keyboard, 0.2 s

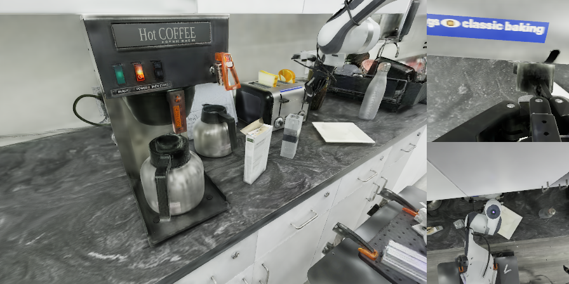R 408 285 866, -12 97 21, 84 -1 54, 0. Camera 426, -1 49 87, 100 3 0

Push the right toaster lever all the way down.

> f10 x1
